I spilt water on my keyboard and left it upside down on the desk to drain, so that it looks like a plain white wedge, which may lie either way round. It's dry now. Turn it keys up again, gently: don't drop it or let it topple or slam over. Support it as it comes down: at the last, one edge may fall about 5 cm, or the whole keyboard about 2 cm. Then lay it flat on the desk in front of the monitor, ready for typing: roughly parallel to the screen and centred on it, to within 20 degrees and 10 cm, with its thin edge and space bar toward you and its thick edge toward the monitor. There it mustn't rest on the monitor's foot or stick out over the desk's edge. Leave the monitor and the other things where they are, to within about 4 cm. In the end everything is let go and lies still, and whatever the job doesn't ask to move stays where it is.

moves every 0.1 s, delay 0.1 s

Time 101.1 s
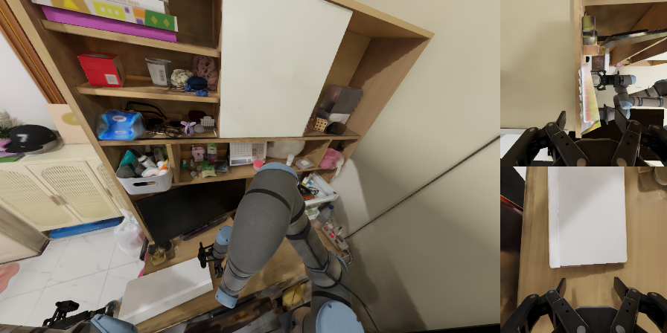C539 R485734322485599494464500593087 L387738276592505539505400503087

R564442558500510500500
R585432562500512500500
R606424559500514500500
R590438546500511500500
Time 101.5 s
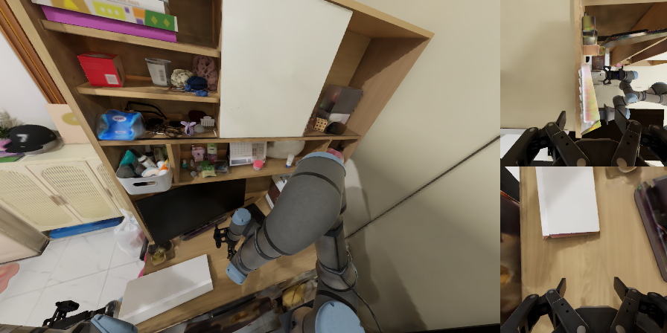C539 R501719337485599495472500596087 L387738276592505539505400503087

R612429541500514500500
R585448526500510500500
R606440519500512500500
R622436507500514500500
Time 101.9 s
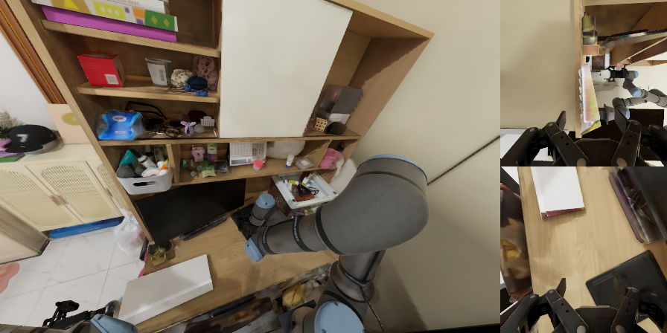C539 R525703348484599497483500598087 L387738276592505539505400503087

R601448502500511500500
R610446491500513500500
R609449479500513500500
R607452471500513500500
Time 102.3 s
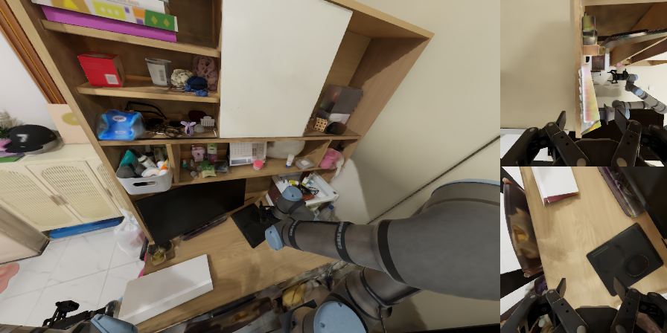C539 R551689350484599499493500600087 L387738276592505539505400503087

R596458467500512500500
R573469470500509500500
R548480477500506500500
R528489485500503500500
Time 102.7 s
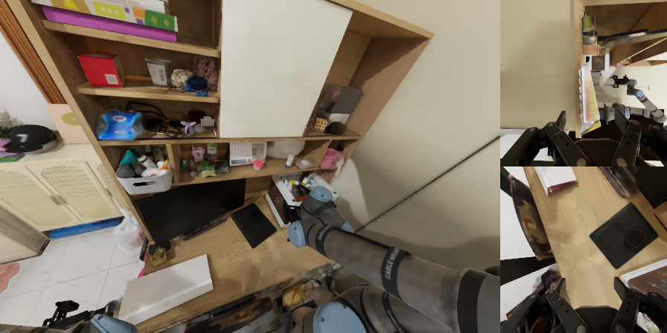C539 R574679343484599500503500600087 L387738276592505539505400503087

R514495491
R507498495
R504499497
R502500498
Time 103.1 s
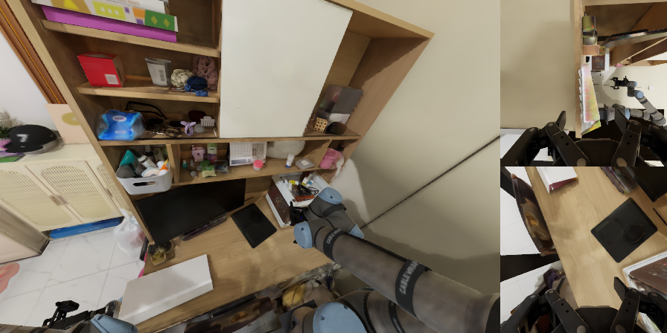C539 R579677341484599501504500600087 L387738276592505539505400503087

hold
hold
hold
hold
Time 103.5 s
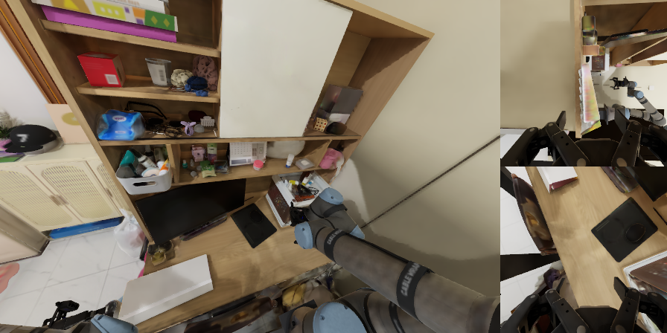C539 R579677340484599500504500600087 L387738276592505539505400503087

hold
L506500503
L511500505501501500500
L515500507
L516500509
L517500509
L516500508
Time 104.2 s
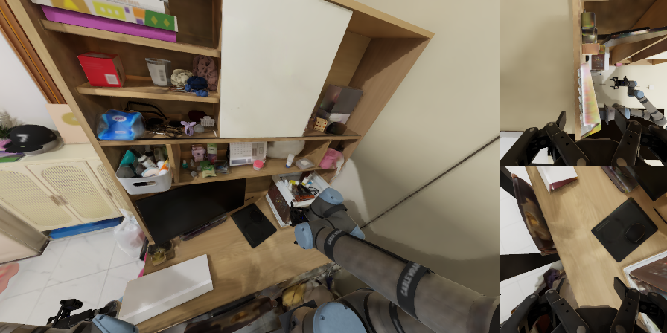C539 R579677340484599500504500600087 L390738277592505538505400502087

L515500508
L514501507
L513501506
L511500506
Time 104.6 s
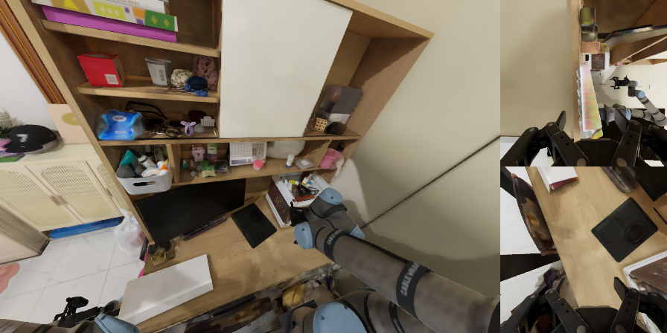C539 R579677340484599500504500600087 L393738279592505538505400502087

L509500505
L508500504
L508500504
L507500504
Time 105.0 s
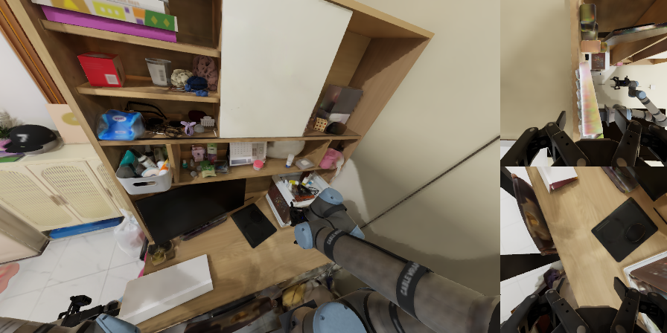C539 R579677340484599500504500600087 L396738280592505538505400502087

L507500504
L506500503
L506500503
L505501503
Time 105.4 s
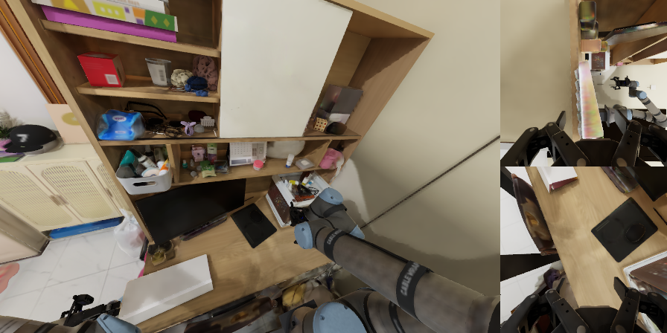C539 R579677340484599500504500600087 L397738281592505538505400502087

L505501503
L504501502
L504500502
L504500502
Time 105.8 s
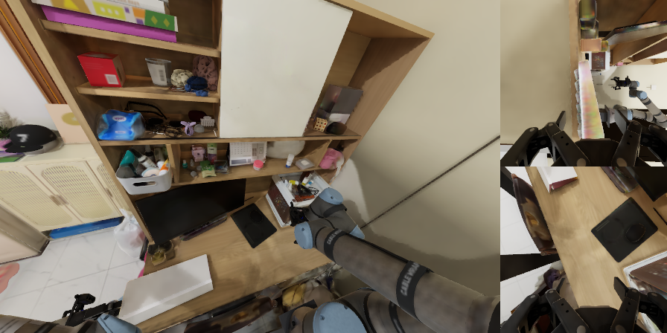C539 R579677340484599500504500600087 L399738281592505538505400502087

L504500502
L504500502
L504500502
L504500502
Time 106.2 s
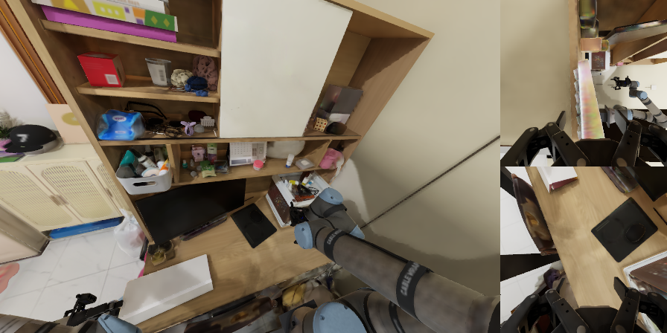C539 R579677340484599500504500600087 L400738282592505538505400502087

L504500502
L504500503
L503501502
L502501502500500500460
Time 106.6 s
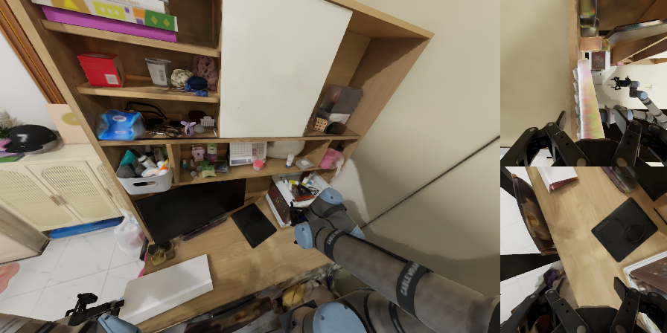C539 R579677340484599500504500600087 L401738282592505538505400502087

L501501501500500500460
L501500501500500500460
hold
L500500501500500500460
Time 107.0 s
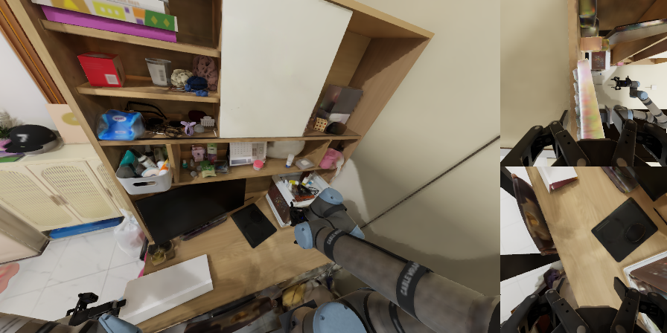C539 R579677340484599500504500600087 L401738282592505538505400502072

L500500501500500500460
L500500500500500500460
L500500500500500500460
L500500500500500500460
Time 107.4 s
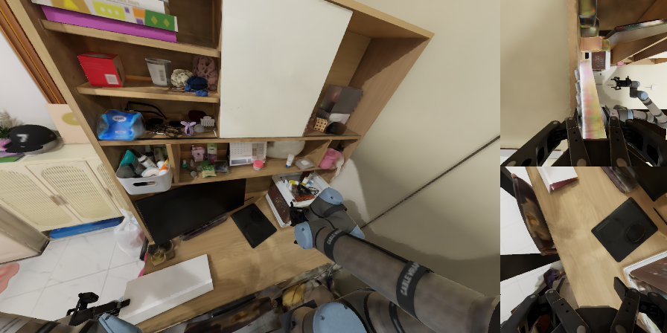C539 R579677340484599500504500600087 L401738282592505538505400502042

L500500500500500500460
L500500500500500500460
L500500500500500500460
hold
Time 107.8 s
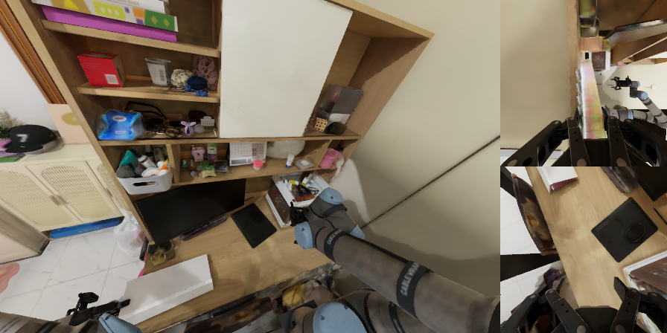C539 R579677340484599500504500600087 L401738282592505538505400502041

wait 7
L503495502499500501490
L507489503499500503490
L515474508497499507490
L523461512496499511490
L531447517494499515490
L538437520493499518490
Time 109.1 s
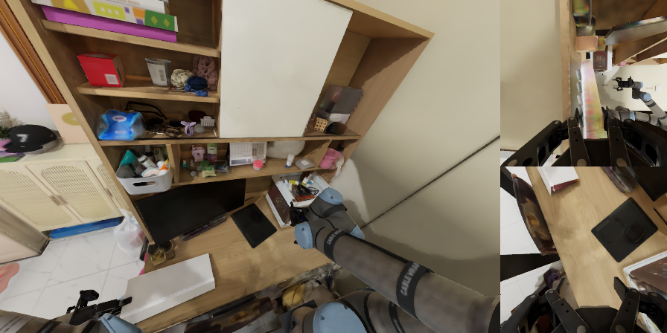C539 R579677340484599500504500600087 L404733284592510538509401504041

L542430522492499520490
L544427523491499521490
L545428523491499521490
L545429523491498520490
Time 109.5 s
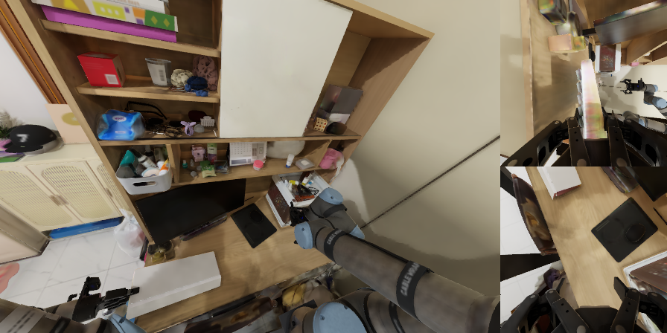C539 R579677340484599500504500600087 L413717289589527537525404511040

L544432522491498520490
L543434521492498520490
L542436520492497520490
L541437520492497520490
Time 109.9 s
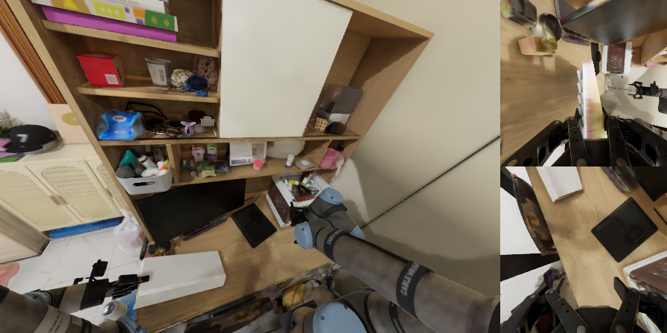C539 R579677340484599500504500600087 L423700295582545536541411518040

L541437520491497520490
L541437521491497521490
L540439520491497521490
L538441520491497521490
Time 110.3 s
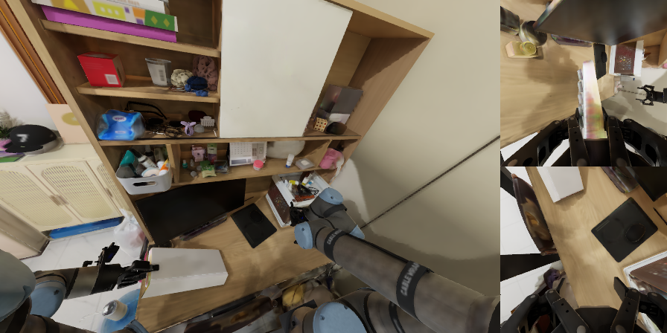C539 R579677340484599500504500600087 L432685300572561533555421526040

L537444519491497521490
L535447518491497520490
L533448518490497521490
L533450518490496521490
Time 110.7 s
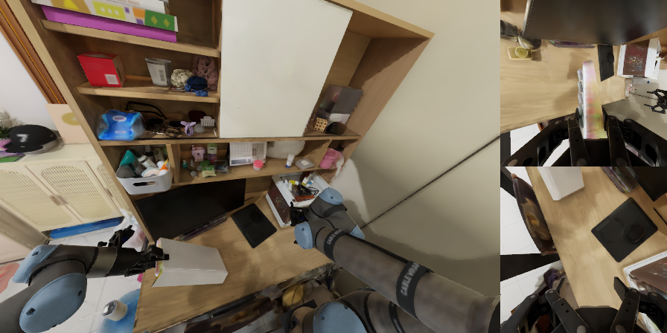C539 R579677340484599500504500600087 L441672304560575528567434534040

L533451518490496522490
L533452518489496523490
L533454519488497525490
L533456519487497527490
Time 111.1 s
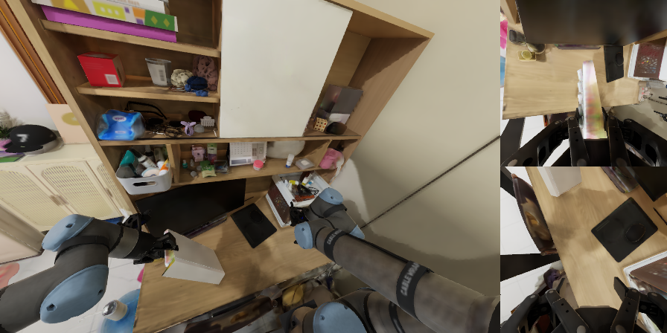C539 R579677340484599500504500600087 L449661308544587522577451541040

L531461519487497528490
L530466518486497529490
L523475514489498524490
L517483511492499518490
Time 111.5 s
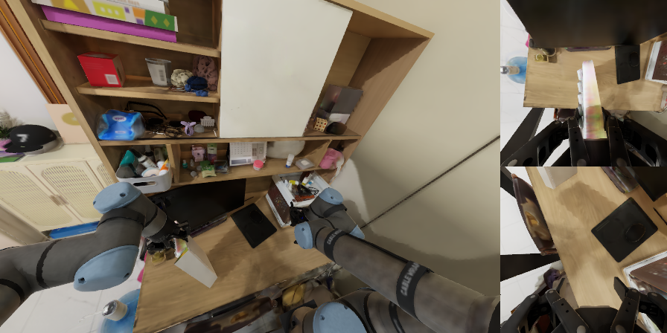C539 R579677340484599500504500600087 L457651312523597511584474547040

L511489508494499513490
L507493505496499509490
L505496504497500507490
L504497503497500506490
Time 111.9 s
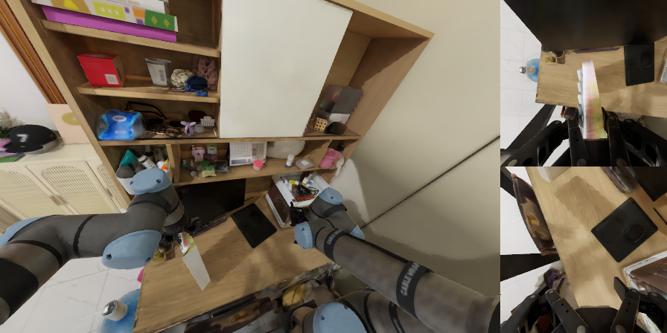C539 R579677340484599500504500600087 L460648314511599505586488549040

L503498503498500505490
L503498503498500505490
L503498503498500504490
L503498502498500504490
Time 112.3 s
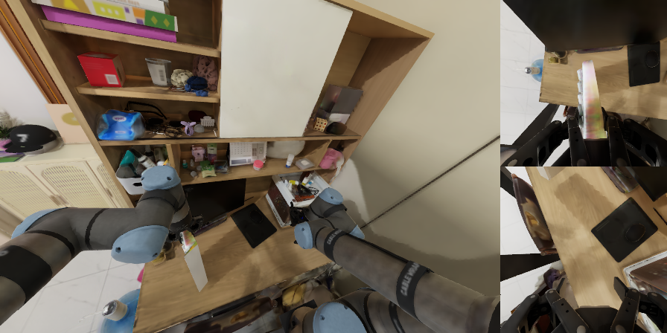C539 R579677340484599500504500600087 L461648315506600503587493549040

L503498502497500504490
L503498502497500505490
L502498502498500504490
L501499502498492503490
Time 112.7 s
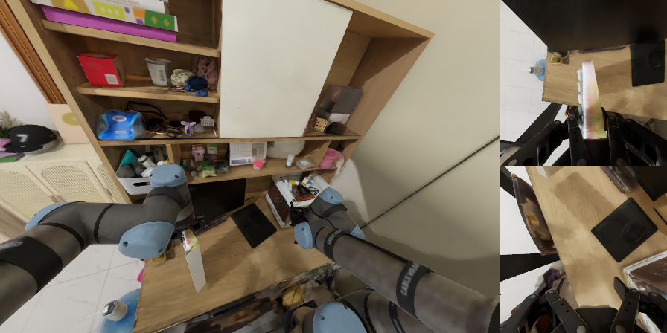C539 R579677340484599500504500600087 L462647315503600501587497550040

L501499502499484502490
L500499501499468501490
L500499501499455501490
L500499501500439501490
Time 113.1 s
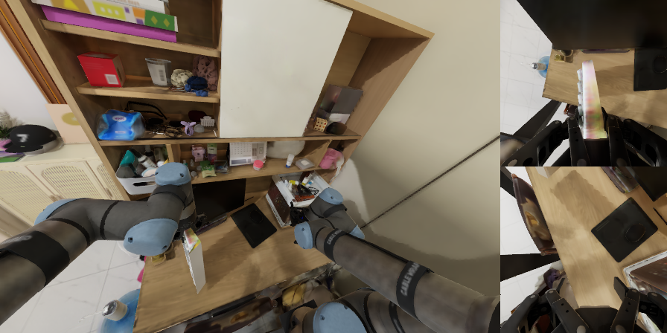C539 R579677340484599500504500600087 L462647315501600500580499560040

L500499501500427500490
L500500501500418500490
L500500501500412500490
L500500501500408500490
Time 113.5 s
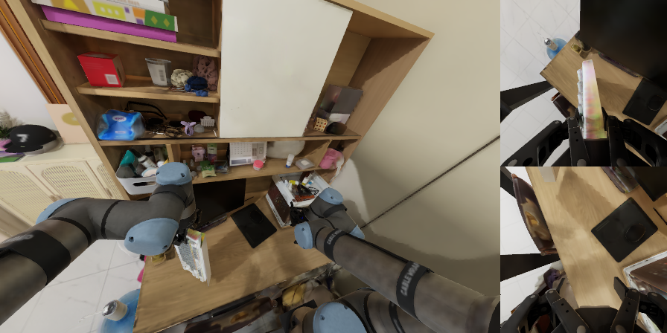C539 R579677340484599500504500600087 L462647315500600500535500594040

L500500501500405500490
L500500501500402500490
L500500501500400500490
L500500501500397500490
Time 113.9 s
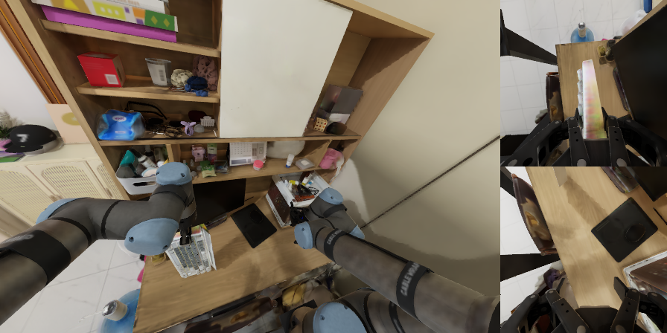C539 R579677340484599500504500600087 L462647315500600500466500594040

L499500501500394500490
L499500501500394500490
L499500501500395500490
L499500501500401500490
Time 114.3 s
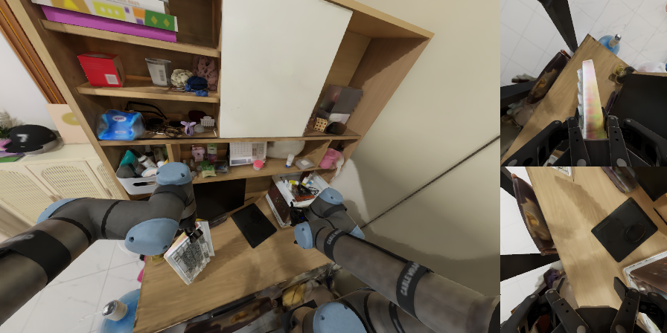C539 R579677340484599500504500600087 L462647315500600500413500549040

L499500501500407500490
L499500501500420500490
L499500501500432500490
L499500501500452500490
